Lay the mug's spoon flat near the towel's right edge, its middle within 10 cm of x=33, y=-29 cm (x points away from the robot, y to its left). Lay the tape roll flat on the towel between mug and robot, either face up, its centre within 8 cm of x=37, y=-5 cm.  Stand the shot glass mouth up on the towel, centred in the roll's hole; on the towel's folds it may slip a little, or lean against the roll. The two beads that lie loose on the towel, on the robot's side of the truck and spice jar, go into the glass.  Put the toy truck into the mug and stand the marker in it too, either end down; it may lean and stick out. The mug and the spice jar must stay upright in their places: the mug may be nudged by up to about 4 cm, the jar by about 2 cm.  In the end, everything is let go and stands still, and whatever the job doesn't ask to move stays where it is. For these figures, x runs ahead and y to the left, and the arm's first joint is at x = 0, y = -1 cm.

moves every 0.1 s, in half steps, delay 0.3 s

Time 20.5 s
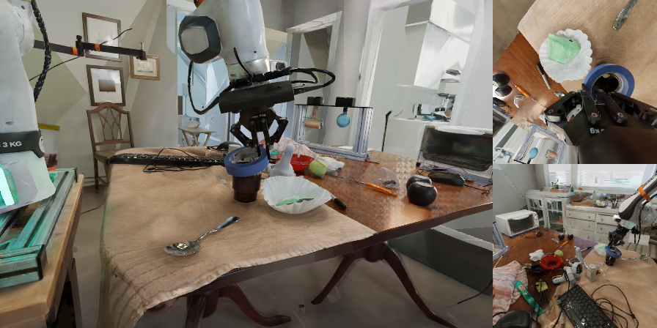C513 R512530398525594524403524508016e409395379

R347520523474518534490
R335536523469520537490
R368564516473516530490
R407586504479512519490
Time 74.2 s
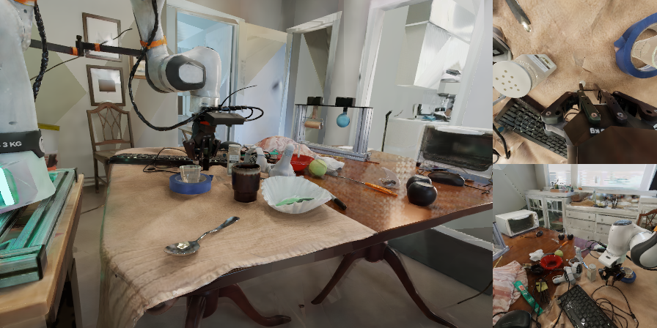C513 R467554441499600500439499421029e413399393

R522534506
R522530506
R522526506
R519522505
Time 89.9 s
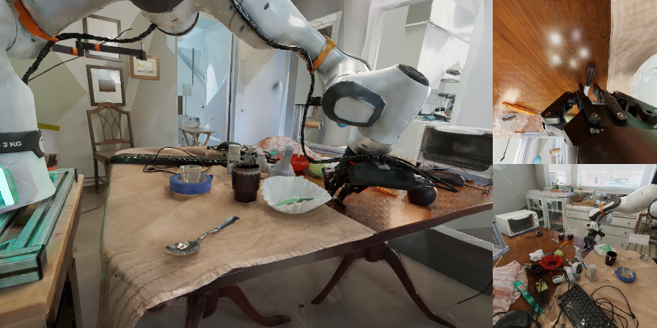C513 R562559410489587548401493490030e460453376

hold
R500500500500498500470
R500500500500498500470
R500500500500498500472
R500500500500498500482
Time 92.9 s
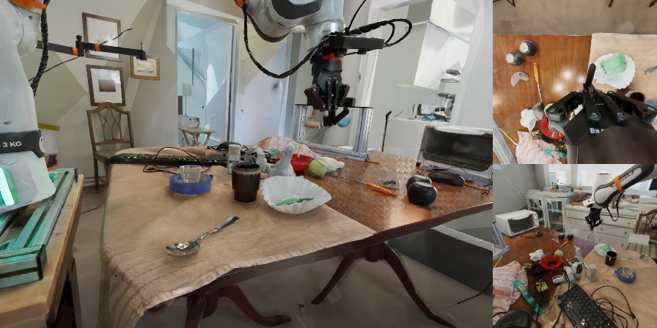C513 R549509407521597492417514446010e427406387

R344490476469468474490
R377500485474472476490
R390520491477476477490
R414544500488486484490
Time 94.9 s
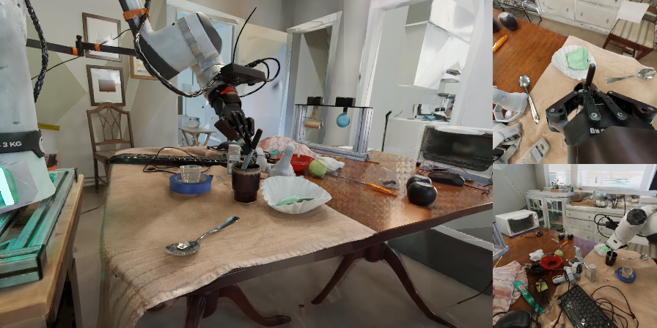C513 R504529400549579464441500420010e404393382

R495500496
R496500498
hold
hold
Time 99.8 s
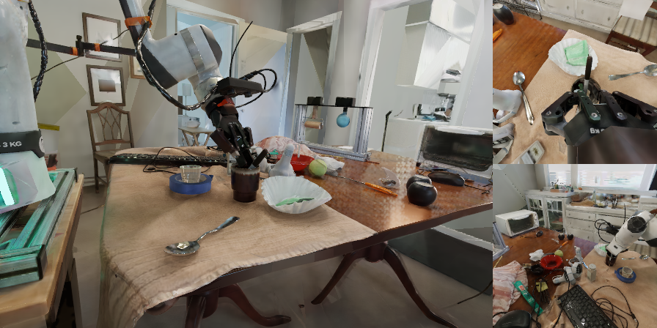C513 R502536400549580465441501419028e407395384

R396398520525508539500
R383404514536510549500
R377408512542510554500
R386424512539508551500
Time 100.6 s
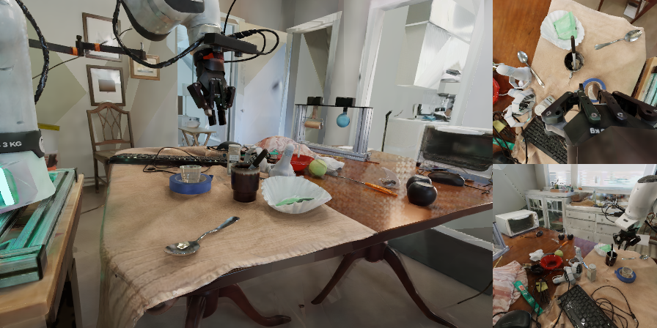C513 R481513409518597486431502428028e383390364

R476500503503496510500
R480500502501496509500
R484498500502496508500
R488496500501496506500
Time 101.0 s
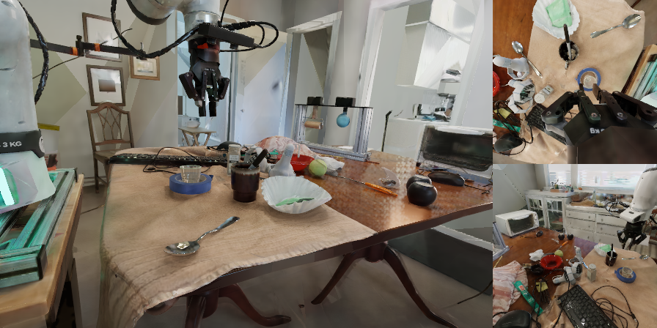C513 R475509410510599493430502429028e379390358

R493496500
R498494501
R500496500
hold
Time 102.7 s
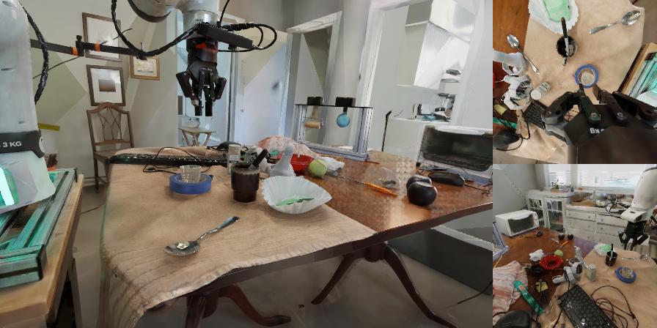C513 R473509410507600494431500427028e378390357

done
